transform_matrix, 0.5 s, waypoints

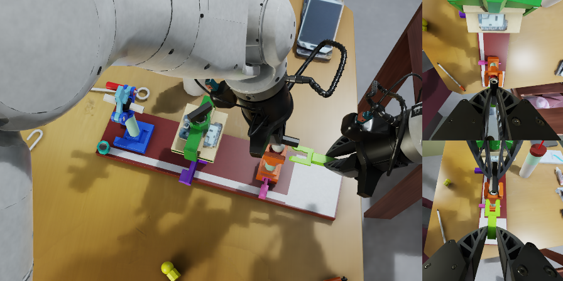R 380 -130 145, 8 50 -86, 99 -17 0, 15. L 398 -33 177, -5 -29 -96, 99 -17 0, 14. Camera 92 42 834, 40 4 -91, 11 -99 0
right matrix: 0.146 0.986 0.081 0.380 0.852 -0.167 0.497 -0.130 0.503 -0.003 -0.864 0.145; gripper: 0.015
left matrix: 0.160 0.986 -0.051 0.398 0.944 -0.168 -0.286 -0.033 -0.290 -0.002 -0.957 0.177; gripper: 0.014

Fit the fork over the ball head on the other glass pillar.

right matrix: 0.147 0.986 0.082 0.380 0.852 -0.168 0.496 -0.130 0.503 -0.003 -0.865 0.145; gripper: 0.000
left matrix: 0.157 0.986 -0.056 0.397 0.944 -0.167 -0.283 -0.032 -0.288 -0.009 -0.957 0.163; gripper: 0.000
